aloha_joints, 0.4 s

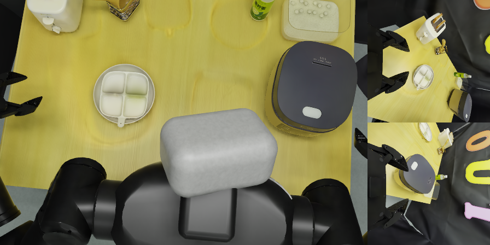R joints 33 -8 -60 -139 -1 42 78, 261 -450 282, 74 30 -60, 38 -92 0, 92. L joints 28 29 52 -112 -5 19 -88, 288 490 228, 51 -46 -73, -72 -69 -7, 69. Camera 60 37 1268, 16 1 -99, 8 -100 0
[0.496, 0.499, 0.914, -1.952, -0.091, 0.335, -1.539, 0.75, 0.569, -0.137, -1.052, -2.422, -0.025, 0.739, 1.368, 1.00]

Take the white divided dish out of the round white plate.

[0.460, 0.725, 0.488, -1.972, -0.229, 0.301, -1.454, 0.39, 0.569, -0.137, -1.052, -2.422, -0.025, 0.739, 1.368, 1.00]
